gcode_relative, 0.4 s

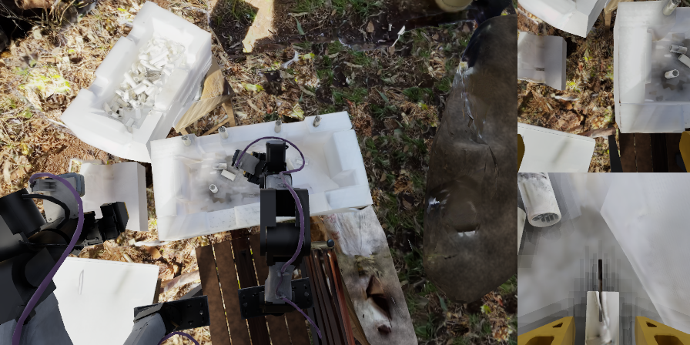R 423 -138 20, 49 42 -77, 82 -51 24, 33. L 275 194 385, 47 0 -88, 0 -100 0, 93. Camera 167 -130 973, 23 -3 -97, -16 -99 0

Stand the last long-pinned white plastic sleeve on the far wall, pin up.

T1 G91 G1 X0.2 Y-0.2 Z0.1 A-0.2 B0.0 C-0.1 S28.7
